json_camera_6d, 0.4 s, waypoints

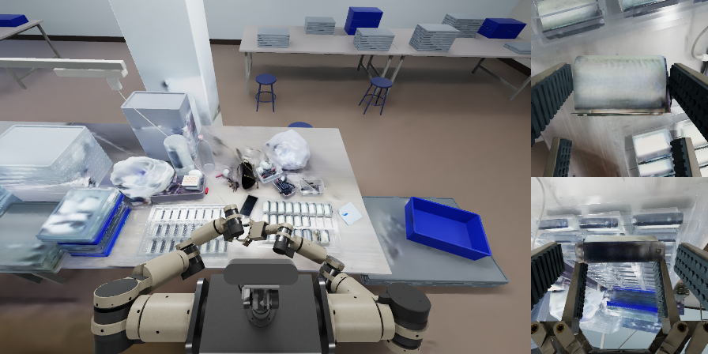R -128 294 1131, -70 25 67, -22 82 -53, 75. L -169 294 1145, -8 52 85, 22 -82 52, 68. Camera 1184, 2 -65 -76
{"right": {"position": [-0.128, 0.294, 1.131], "rotation": [0.681, 0.519, 0.517, -0.221, 0.819, -0.530], "gripper": 0.075}, "left": {"position": [-0.169, 0.294, 1.145], "rotation": [-0.972, -0.232, 0.045, 0.221, -0.822, 0.524], "gripper": 0.068}}

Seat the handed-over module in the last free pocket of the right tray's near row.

{"right": {"position": [-0.142, 0.301, 1.145], "rotation": [0.687, 0.516, 0.512, -0.214, 0.817, -0.536], "gripper": 0.065}, "left": {"position": [-0.170, 0.293, 1.145], "rotation": [-0.972, -0.232, 0.046, 0.221, -0.822, 0.525], "gripper": 0.057}}
